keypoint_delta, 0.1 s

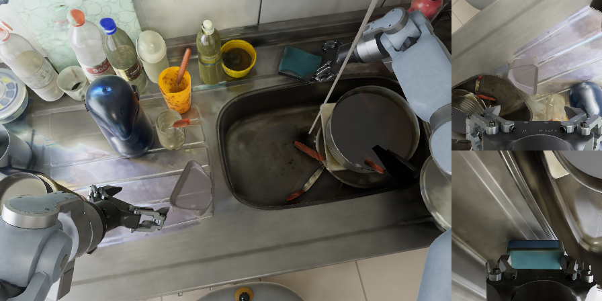R 225 944 572, -58 79 20, -32 0 -95, 73. L -152 718 152, 28 87 40, -91 12 39, 103. Camera 1112, 0 95 33, 100 0 0

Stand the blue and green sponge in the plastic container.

R501480493487500462513499540 L500500500496501502504500498
